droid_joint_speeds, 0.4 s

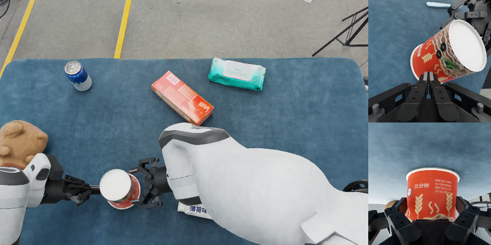R joints 21 22 14 -140 103 135 -28, 340 143 61, -8 83 -55, -99 -14 -6, 78. L joints 5 5 17 -158 -62 129 66, 326 255 65, 11 -68 -73, -59 -63 51, 1. Camera 216 -6 859, 39 0 -92, 2 -100 1

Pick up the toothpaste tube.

[-0.07, -0.29, -0.11, -0.15, -0.69, 0.01, -0.35, 0.00, 0.08, -0.51, 0.10, -0.01, 0.50, -0.30, -0.32, 0.99]
